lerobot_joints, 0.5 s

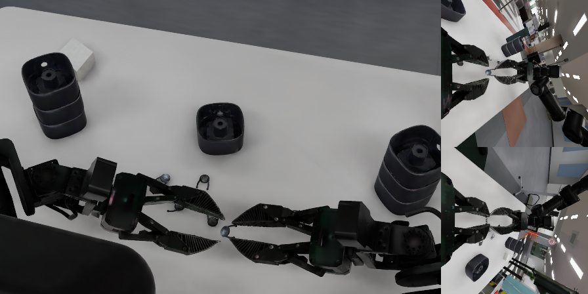R joints -17 -26 21 -68 -7 -28 72, 423 -68 87, 6 95 -32, 97 3 25, 20. L joints -41 39 -74 -75 25 -23 -35, 425 -33 75, 11 -94 -33, -97 -2 -26, 33. Camera -13 -144 951, 55 13 -83, 23 -97 0
{"right_j1.pos": -17.4, "right_j2.pos": -25.9, "right_j3.pos": 20.5, "right_j4.pos": -67.9, "right_j5.pos": -6.9, "right_j6.pos": -27.6, "right_j7.pos": 72.5, "right_grip.pos": 21, "left_j1.pos": -41.3, "left_j2.pos": 38.5, "left_j3.pos": -73.8, "left_j4.pos": -74.5, "left_j5.pos": 25.4, "left_j6.pos": -23.3, "left_j7.pos": -34.8, "left_grip.pos": 35}

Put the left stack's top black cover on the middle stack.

{"right_j1.pos": -17.4, "right_j2.pos": -26.2, "right_j3.pos": 20.4, "right_j4.pos": -67.8, "right_j5.pos": -7.1, "right_j6.pos": -27.9, "right_j7.pos": 72.6, "right_grip.pos": 0, "left_j1.pos": -41.7, "left_j2.pos": 52.4, "left_j3.pos": -72.6, "left_j4.pos": -93.7, "left_j5.pos": 33.2, "left_j6.pos": -5.3, "left_j7.pos": -28.3, "left_grip.pos": 43}
